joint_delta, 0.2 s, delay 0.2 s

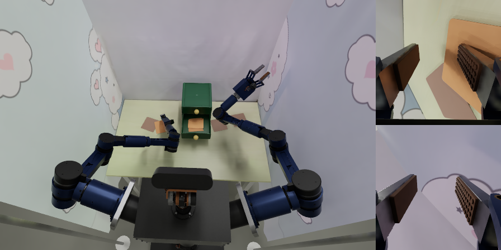R joints 161 -87 36 -25 -114 -13, 654 -382 475, 45 -69 57, -20 -70 -69, 46. L joints 26 92 -55 -21 77 -28, 616 190 35, 70 33 -63, -57 -26 -78, 45. Camera -187 -29 1282, 52 3 -85, 4 -100 -1

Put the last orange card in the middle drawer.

R500499502500501501499 L503513485492545466501
